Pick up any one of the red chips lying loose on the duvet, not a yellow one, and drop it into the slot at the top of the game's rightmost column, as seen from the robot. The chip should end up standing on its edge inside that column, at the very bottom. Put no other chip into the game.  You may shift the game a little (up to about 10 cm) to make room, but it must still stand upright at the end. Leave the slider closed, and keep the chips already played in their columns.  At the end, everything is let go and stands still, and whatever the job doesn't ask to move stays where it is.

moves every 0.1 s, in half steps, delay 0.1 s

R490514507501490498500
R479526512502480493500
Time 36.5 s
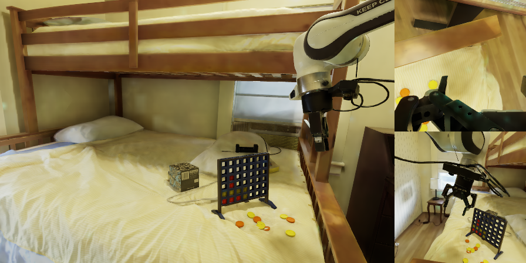C513 R590547388511594468438481424088e647458313

R465544523505464488494
R453558532506454486494
R447564540508450483493
R444564545507448481500
R445560549507448481500
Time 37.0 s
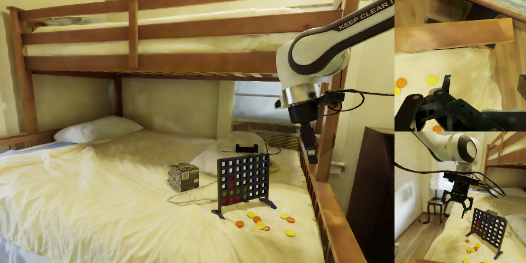C513 R584556390523594474454487412081e641458319

R445558549506446484500
R445558549506446484495
R445558549506446484495
R445558549506446484493
R445558547506448484500
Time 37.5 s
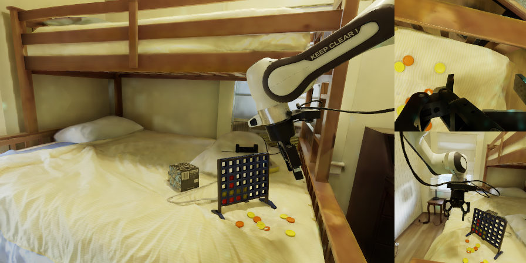C513 R576568396540591488484493401075e628459328

R445558547506448484495
R444558545506448484500
R444558545506446484495
R444558543506446486500
R444558543506446486495
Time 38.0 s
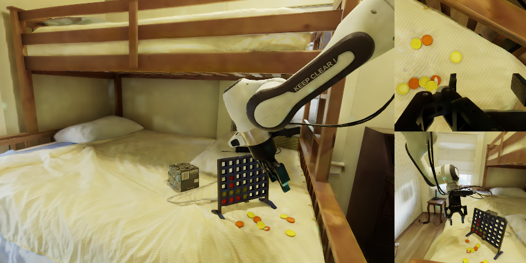C513 R568579402551586506516497401068e617463334

R444558543506448486500
R443558541506448484495
R443560541506448484500
R443562539506448484494
R445562539506448484500
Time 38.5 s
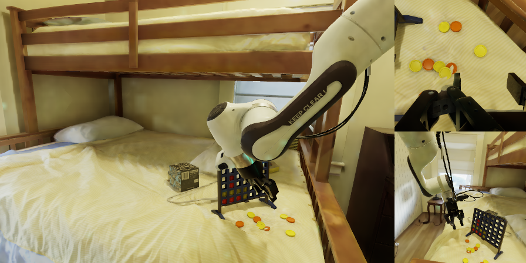C513 R560591407554580526547497412061e607468338

R445562539506446484500
R444560537506446484500
R444560537504448484500
R445560534504448484500
R445560534504448484500
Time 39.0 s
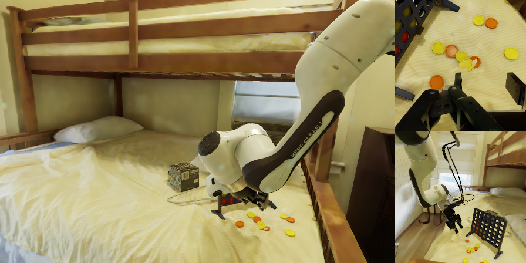C513 R552603412551573546572493431058e598474341

R447558534504450486500
R458542527504462491500
R462538526504466491500
R465530524504470493500
R465528524504472493500
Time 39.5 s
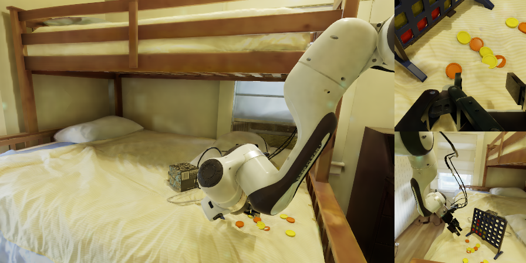C513 R546612416543567560587488452058e591479343

R469526521502474493500
R471522521503478495500
R473518520501480496500
R474516518501482496500
R476516517501484496500
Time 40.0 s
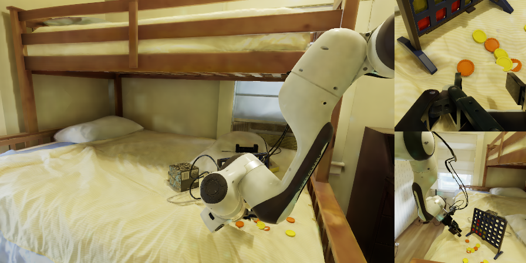C513 R543617417537565567592484464058e588482344

R476516517503484497500
R477512515501486498500
R481508514502490499500
R484502511501494502500
R484500511
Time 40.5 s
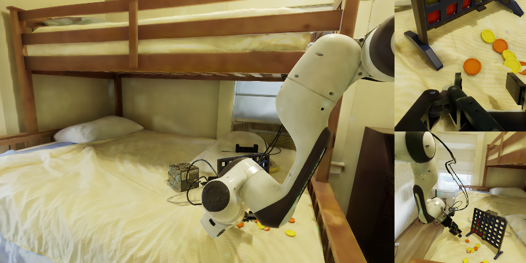C513 R542620418534564569594482470058e587484345

R486498510
R486498510
R490498509
R493500506
R496502501
